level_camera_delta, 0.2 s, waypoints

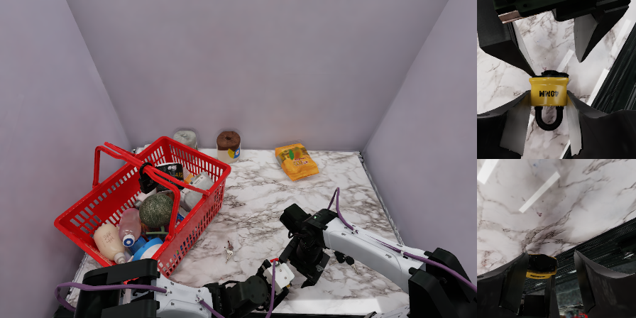R 178 758 245, 2 100 -3, 77 -3 -64, 64. L 126 758 222, 78 39 49, 53 1 -85, 44. Camera 826, 1 72 70, 100 -1 0

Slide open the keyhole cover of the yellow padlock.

R495502492500502500501 L499502501500500501486
